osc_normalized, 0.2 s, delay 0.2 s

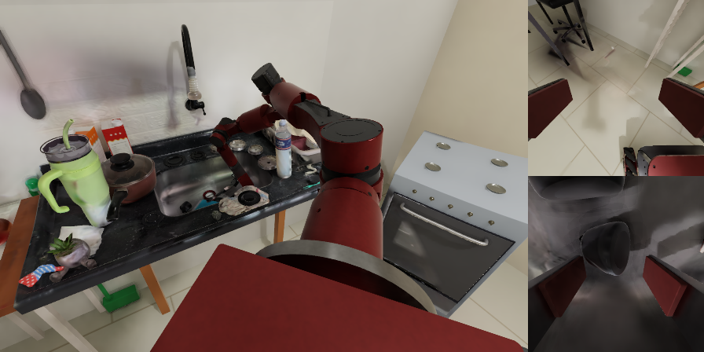R 411 -834 -100, -28 -30 -91, 74 -68 0, 60. L 470 417 -130, 76 -1 -65, 0 -100 2, 92. Base. Head -69 37. Camera 52 -54 606, 28 -75 -60, -93 -35 1

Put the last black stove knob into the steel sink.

[0.013, -0.013, 0.157, -0.024, -0.133, 0.035, -0.51, 0.000, 0.000, 0.000, 0.000, 0.000, 0.000, -0.99, 0.000, 0.000, 0.000, 0.000, 0.000]
